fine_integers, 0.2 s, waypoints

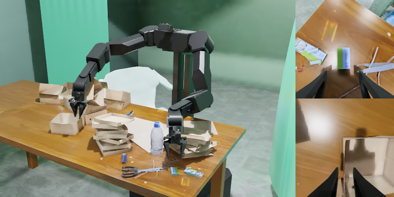R 632 -196 105, 19 -1 -98, 51 -86 10, 25. L 580 461 68, 40 34 -85, 70 -72 4, 55. Camera 1661 1268 843, -70 -63 -34, -67 74 0
63173,-19623,10459,29599,8228,2769,2520,58036,46091,6835,-26534,-10969,-7675,5513

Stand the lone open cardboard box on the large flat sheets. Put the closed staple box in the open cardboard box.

63290,-19420,10054,29601,8231,2783,2630,58490,46418,6377,-26534,-10930,-7706,5642
